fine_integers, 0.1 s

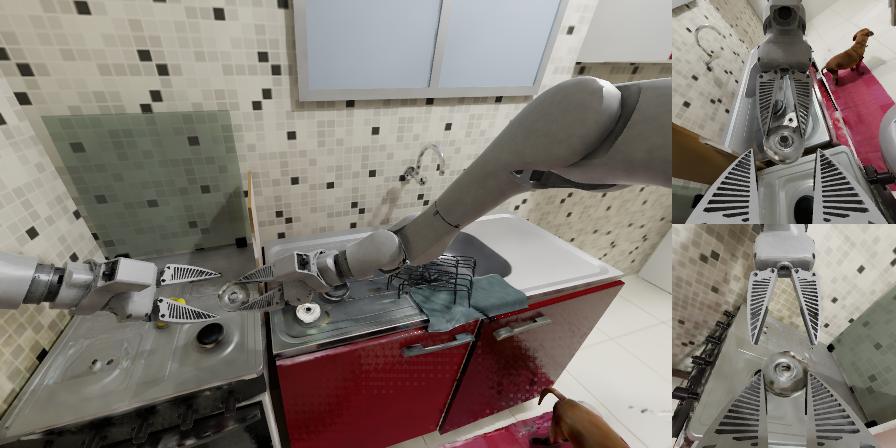R 498 235 171, 9 90 -43, 82 17 54, 53. L 469 293 195, 52 -60 -61, -83 -17 -53, 78. Base. Camera 48 25 616, 87 1 -50, 1 -100 0
49786,23493,17113,-11538,-20366,-13592,5287,46883,29262,19517,19302,-19837,13668,7755,0,0,0

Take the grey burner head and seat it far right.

49785,23479,17102,-11542,-20366,-13587,4096,47085,28839,19326,19287,-19767,13734,7816,0,1,0
